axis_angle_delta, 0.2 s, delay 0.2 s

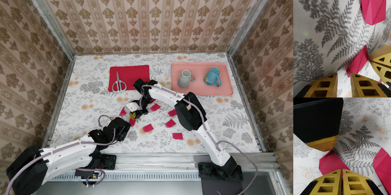R 243 149 24, -53 54 -66, 71 71 2, 0. L 185 170 17, 57 -30 -77, 68 -36 64, 14. Camera -93 20 851, 49 6 -87, 8 -100 -2

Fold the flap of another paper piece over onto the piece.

right position: -0.1 -0.2 -1.3; rotation: -0.89 0.45 0.00 1.8
left position: 0.5 -0.5 0.9; rotation: -0.60 -0.80 -0.01 1.3; gripper: 1.5
